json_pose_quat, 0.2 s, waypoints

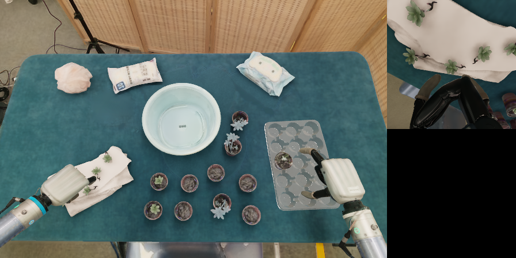R 341 -325 156, 27 63 -72, 94 -1 34, 102, tips -24 72 137, -34 160 141, -29 81 87, -42 78 75, -55 82 61. L 350 326 66, -19 -17 -97, 65 -76 0, 38, tips 29 90 118, 49 123 135, 46 76 89, 53 76 66, 69 76 56. Camera 209 -26 859, 37 0 -93, -6 -100 -2
{"right": {"position": [0.341, -0.325, 0.156], "rotation": [0.119, -0.619, -0.692, -0.352], "gripper": 0.102, "thumb": [-0.024, 0.072, 0.137], "index": [-0.034, 0.160, 0.141], "middle": [-0.029, 0.081, 0.087], "ring": [-0.042, 0.078, 0.075], "little": [-0.055, 0.082, 0.061]}, "left": {"position": [0.350, 0.326, 0.066], "rotation": [0.045, 0.930, 0.344, -0.120], "gripper": 0.038, "thumb": [0.029, 0.090, 0.118], "index": [0.049, 0.123, 0.135], "middle": [0.046, 0.076, 0.089], "ring": [0.053, 0.076, 0.066], "little": [0.069, 0.076, 0.056]}}

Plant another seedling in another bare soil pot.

{"left": {"position": [0.349, 0.326, 0.048], "rotation": [0.044, 0.930, 0.345, -0.122], "gripper": 0.045, "thumb": [0.029, 0.091, 0.117]}}
